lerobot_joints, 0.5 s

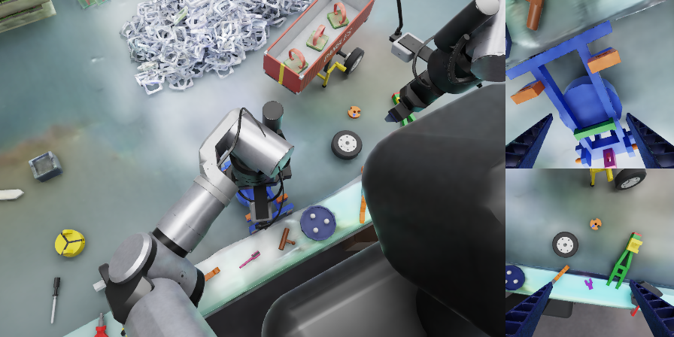R joints -11 -76 -1 -131 -74 90 -57, 304 -329 204, 26 5 -97, 18 -98 0, 103. L joints -55 21 -53 -89 46 94 -135, 343 14 50, 0 0 -100, 36 93 0, 99. Camera 92 151 918, 31 -17 -94, -48 -88 0
{"right_j1.pos": -11.1, "right_j2.pos": -76.3, "right_j3.pos": -1.1, "right_j4.pos": -131.3, "right_j5.pos": -73.6, "right_j6.pos": 90.0, "right_j7.pos": -57.2, "right_grip.pos": 100, "left_j1.pos": -54.6, "left_j2.pos": 20.9, "left_j3.pos": -52.6, "left_j4.pos": -89.0, "left_j5.pos": 46.3, "left_j6.pos": 93.9, "left_j7.pos": -135.4, "left_grip.pos": 96}

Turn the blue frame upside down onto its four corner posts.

{"right_j1.pos": -11.1, "right_j2.pos": -76.3, "right_j3.pos": -1.1, "right_j4.pos": -131.3, "right_j5.pos": -73.6, "right_j6.pos": 90.0, "right_j7.pos": -57.2, "right_grip.pos": 100, "left_j1.pos": -53.6, "left_j2.pos": 19.7, "left_j3.pos": -54.1, "left_j4.pos": -84.7, "left_j5.pos": 44.8, "left_j6.pos": 90.3, "left_j7.pos": -133.8, "left_grip.pos": 95}
